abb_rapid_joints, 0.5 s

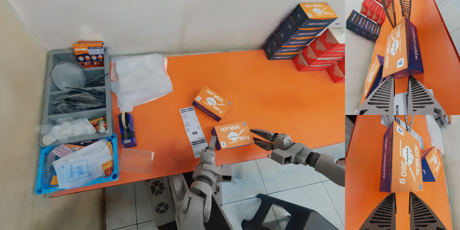R joints -137 -38 27 -127 -35 8 25, 184 -321 42, 67 27 -69, 73 -6 68, 34. L joints 100 22 38 -123 72 10 -26, 201 -121 38, 61 -59 -52, -62 6 -78, 35. Base. Camera 103 181 774, 35 -18 -92, -27 -96 9
T_ROB_R: MoveAbsJ [-136.7,-38.0,27.1,-126.9,-35.3,8.3,24.6], vmax, fine, tool0;
T_ROB_R: g_MoveTo 34.5;
T_ROB_L: MoveAbsJ [99.7,22.0,38.0,-122.5,72.3,9.6,-26.3], vmax, fine, tool0;
T_ROB_L: g_MoveTo 35.0;
Set_base [0.0,0.0,0.0];

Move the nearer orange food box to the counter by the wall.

T_ROB_R: MoveAbsJ [-136.3,-37.7,25.9,-128.2,-35.9,6.8,24.8], vmax, fine, tool0;
T_ROB_R: g_MoveTo 36.2;
T_ROB_L: MoveAbsJ [99.2,20.5,39.1,-121.9,73.4,10.5,-26.6], vmax, fine, tool0;
T_ROB_L: g_MoveTo 35.7;
Set_base [-0.1,0.2,0.0];
